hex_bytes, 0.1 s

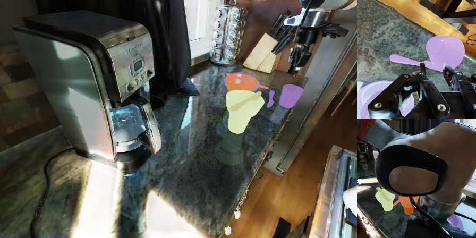R 489 282 704, -3 99 -12, -20 -13 -97, 30. Camera 420, 1 61 79, 100 -1 0

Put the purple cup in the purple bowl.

81C80084B800800800A1A
